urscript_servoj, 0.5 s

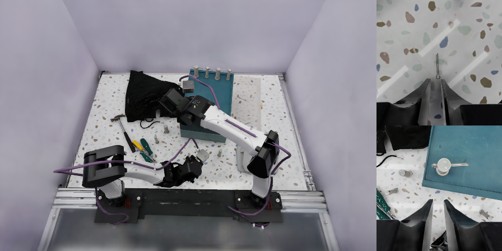R joints 57 106 109 -63 35 45, 294 10 239, 70 3 -71, 5 -100 1, 17. L joints -79 94 38 8 -28 -26, 134 -31 21, 57 -49 -66, -66 -75 -1, 13. Camera -184 -15 979, 50 2 -87, 2 -100 -1
servoj([0.9991, 1.8439, 1.8974, -1.1014, 0.6131, 0.7775]) # right
rq_move(205) # right
servoj([-1.3717, 1.6384, 0.6555, 0.1482, -0.4807, -0.4480]) # left
rq_move(216) # left

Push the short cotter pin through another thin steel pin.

servoj([0.9998, 1.8439, 1.8974, -1.0973, 0.6132, 0.7775]) # right
rq_move(203) # right
servoj([-1.3776, 1.6483, 0.6725, 0.1772, -0.5298, -0.4705]) # left
rq_move(217) # left
